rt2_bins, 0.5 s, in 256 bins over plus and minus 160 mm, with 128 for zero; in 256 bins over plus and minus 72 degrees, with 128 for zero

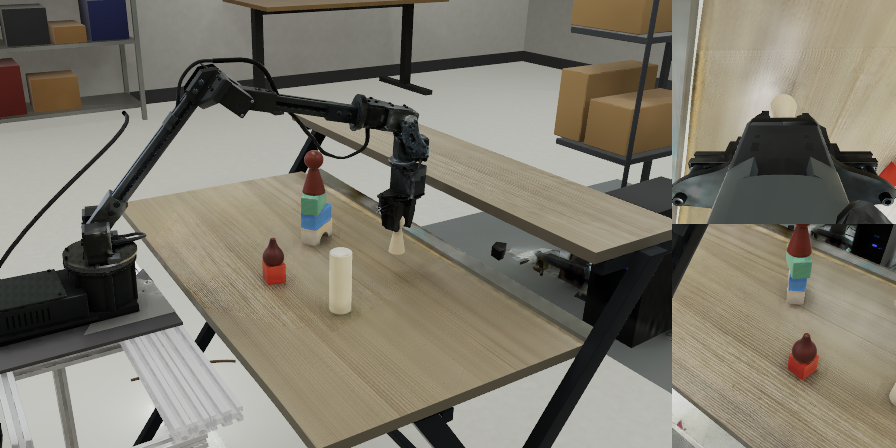R 422 -104 83, -2 1 -100, -96 -29 2, 19. Camera -170 -907 498, 47 79 -39, 86 -51 1

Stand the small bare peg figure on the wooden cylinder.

0 56 103 172 128 128 141 255
